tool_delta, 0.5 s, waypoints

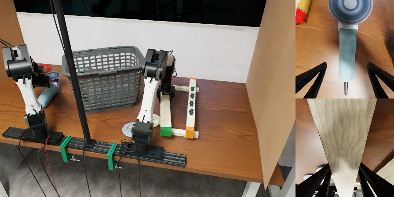R 103 803 1148, -1 99 -14, 100 1 -5, 53. L -612 739 1210, 4 88 48, 100 -1 -7, 87. Camera 853, 0 56 83, 100 -1 0

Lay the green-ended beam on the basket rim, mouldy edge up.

R470485366507523515460 L500500500500500500499
